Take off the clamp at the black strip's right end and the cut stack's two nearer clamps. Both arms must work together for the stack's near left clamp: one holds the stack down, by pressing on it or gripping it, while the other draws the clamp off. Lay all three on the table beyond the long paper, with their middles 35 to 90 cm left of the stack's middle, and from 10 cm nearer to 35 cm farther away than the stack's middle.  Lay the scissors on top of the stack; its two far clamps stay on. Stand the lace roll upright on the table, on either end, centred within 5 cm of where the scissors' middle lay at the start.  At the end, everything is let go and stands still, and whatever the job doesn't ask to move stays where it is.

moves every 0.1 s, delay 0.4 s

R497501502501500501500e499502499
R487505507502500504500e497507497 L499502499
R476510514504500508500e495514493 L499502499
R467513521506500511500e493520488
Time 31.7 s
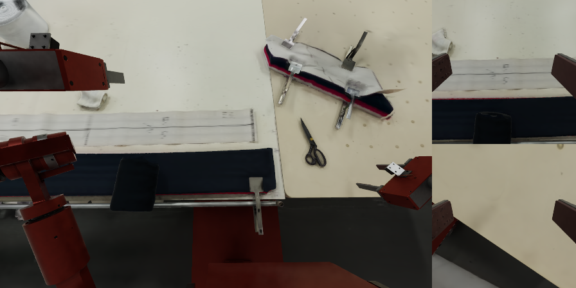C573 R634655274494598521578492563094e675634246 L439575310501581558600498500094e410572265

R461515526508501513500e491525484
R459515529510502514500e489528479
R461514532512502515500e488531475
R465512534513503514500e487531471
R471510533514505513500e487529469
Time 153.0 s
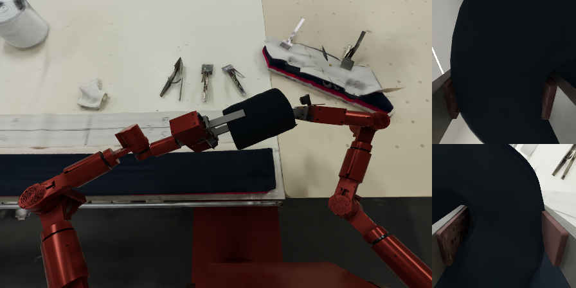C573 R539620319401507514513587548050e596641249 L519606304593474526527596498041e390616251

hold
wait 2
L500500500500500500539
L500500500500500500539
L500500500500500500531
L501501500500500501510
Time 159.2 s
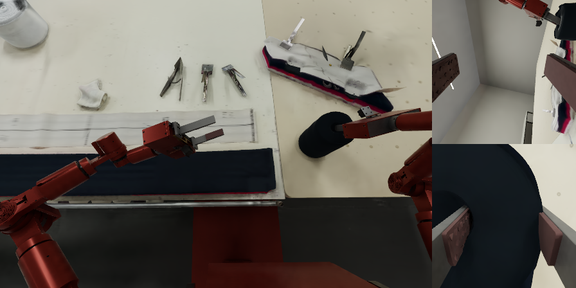C573 R612646317491594534596500527045e639631265 L502609299593473525528596499080e378612241

hold
hold
R500501500500500500514
R500500500500500500514
R500500499500500500510
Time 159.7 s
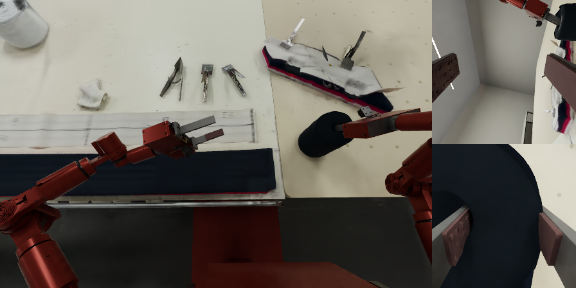C573 R612646317490593534596500527045e638632265 L502609299593473525528596499080e378612241

hold
hold
hold
R501483496
R502466492
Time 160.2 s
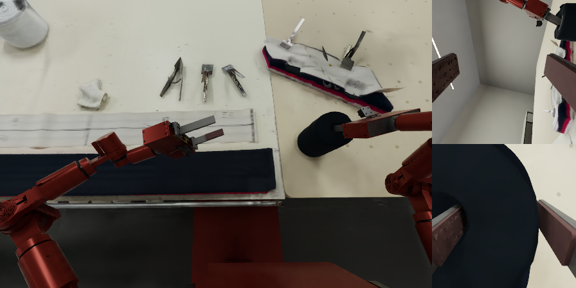C573 R612646317491594534596500526059e638631265 L502609299593473525528596499080e378612241

R503459492508500502500
R502460493516500504500
R501478496510500503500
R501494499
hold
hold
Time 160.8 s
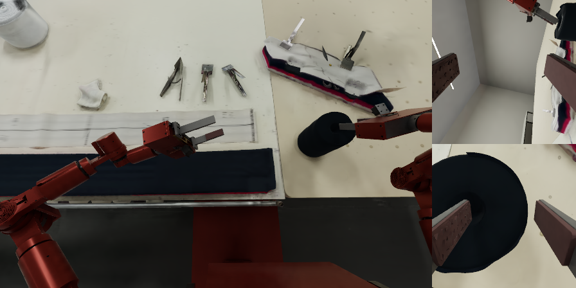C573 R612633314489590541596500527059e637626268 L502609299593473525528596499080e378612241

hold
hold
hold
hold
hold
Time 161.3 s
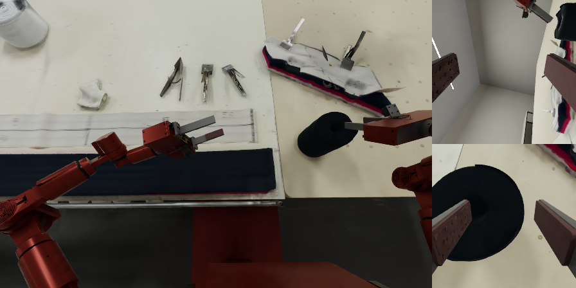C573 R612629313487588546596500527059e638625268 L502609299593473525528596499080e378612241

hold
hold
hold
hold
hold
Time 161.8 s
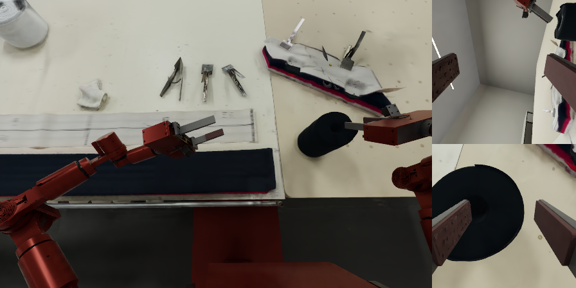C573 R612629313487588546596500527059e638625268 L502609299593473525528596499080e378612241

hold
hold
hold
hold
hold
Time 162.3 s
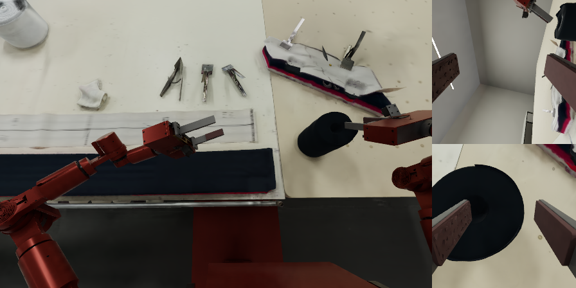C573 R612629313487588546596500527059e638625268 L502609299593473525528596499080e378612241

done
